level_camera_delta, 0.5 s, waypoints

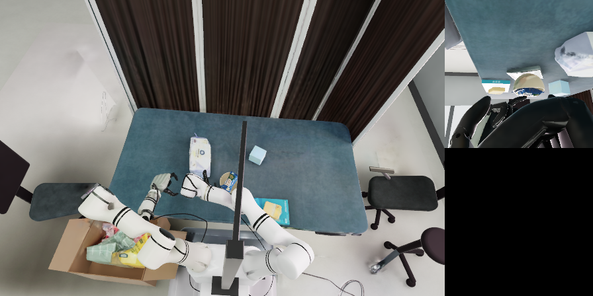R -44 1212 579, 22 12 97, 48 85 -22, 101, tips -37 70 136, -50 155 140, -42 81 86, -56 78 70, -70 82 52. L -208 1226 536, 77 63 8, -9 -3 100, 68, tips 16 81 130, 35 138 146, 30 83 81, 46 89 70, 65 85 63. Camera 1376, 1 85 53, 100 -2 0

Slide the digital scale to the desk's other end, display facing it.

R507565506500499500499t500500500 L499499500500500500497t500500500i500500500
